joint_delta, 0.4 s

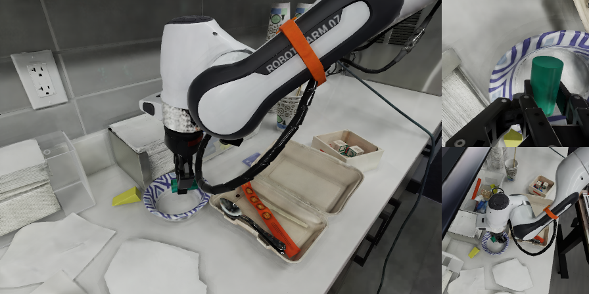R joints 11 35 5 -94 -6 137 -29, 698 179 51, 13 1 -99, -73 68 -9, 30. Camera 393 495 431, 45 -71 -54, -84 -54 1

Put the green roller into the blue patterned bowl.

R507536498538492506503470
